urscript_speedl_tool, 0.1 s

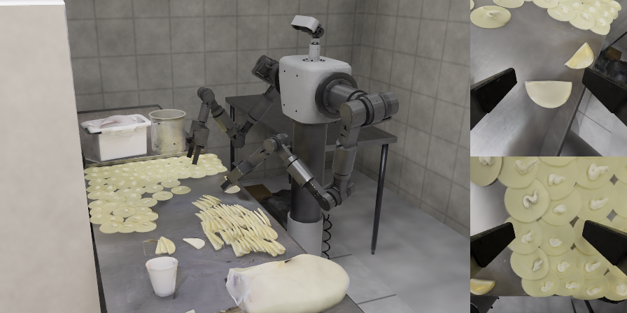R -210 800 2161, -27 96 -11, -33 1 94, 94. L -19 822 1924, -50 71 50, 61 -13 78, 94. Camera 862, 0 34 94, 100 0 0

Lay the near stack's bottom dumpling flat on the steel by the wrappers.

speedl(in_tool([0.000, 0.000, 0.000, 0.00, 0.00, 0.00]), a=5) # right
rq_move(0) # right
speedl(in_tool([0.111, -0.051, -0.106, 0.00, 0.00, 0.00]), a=5) # left
rq_move(0) # left
